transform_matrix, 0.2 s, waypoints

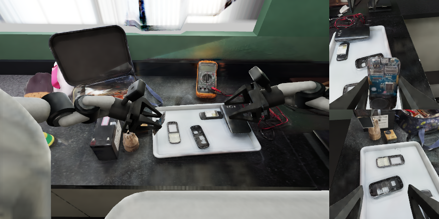R 413 -147 164, 3 88 -47, 100 -5 -2, 57. L 370 75 159, -3 -92 -39, -100 6 -5, 38. Base. Camera 66 59 523, 69 -1 -72, 0 -100 1
right matrix: 0.039 0.999 0.031 0.413 0.466 -0.045 0.883 -0.147 0.884 -0.020 -0.467 0.164; gripper: 0.057
left matrix: -0.067 -0.997 -0.034 0.370 -0.386 0.058 -0.921 0.075 0.920 -0.048 -0.388 0.159; gripper: 0.038
base: 0.000 0.000 0.000

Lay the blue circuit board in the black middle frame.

right matrix: 0.023 0.999 0.024 0.414 0.342 -0.031 0.939 -0.123 0.939 -0.013 -0.343 0.164; gripper: 0.059
left matrix: -0.035 -0.999 -0.027 0.386 -0.258 0.035 -0.966 0.056 0.966 -0.027 -0.259 0.170; gripper: 0.033
base: 0.000 0.000 0.001
